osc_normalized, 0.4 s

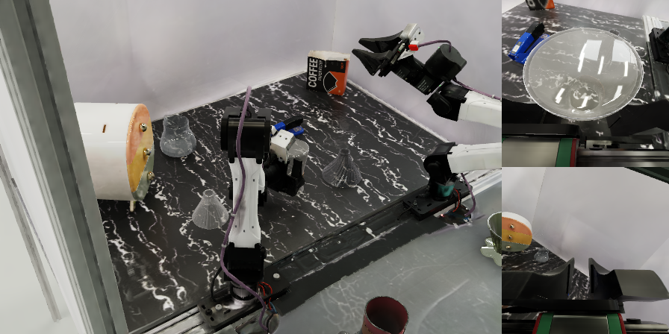R 242 -192 378, 75 49 45, 28 -85 46, 30. L 243 3 56, 26 -94 -23, -96 -27 5, 69. Camera -616 690 938, 66 -43 -62, -54 -84 0

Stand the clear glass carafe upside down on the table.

[-0.001, -0.003, 0.009, 0.002, -0.006, 0.004, 0.31, -0.002, -0.001, -0.077, -0.003, -0.004, -0.002, 0.39]
